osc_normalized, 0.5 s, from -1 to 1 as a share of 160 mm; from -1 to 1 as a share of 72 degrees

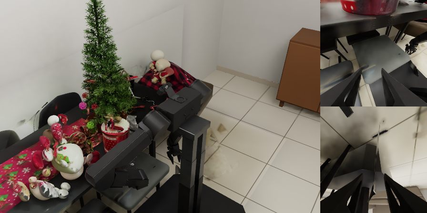R 332 -308 305, -36 16 -92, -45 -89 2, 50. L 238 269 689, 78 -37 -50, -42 -91 0, 47. Base. Camera -715 1193 2069, 52 -64 -56, -78 -63 0

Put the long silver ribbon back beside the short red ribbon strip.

[-0.038, 0.000, -0.049, 0.000, 0.001, 0.003, 0.22, 0.000, -0.016, 0.006, -0.007, 0.000, 0.000, 0.06, 0.000, 0.000, 0.000]
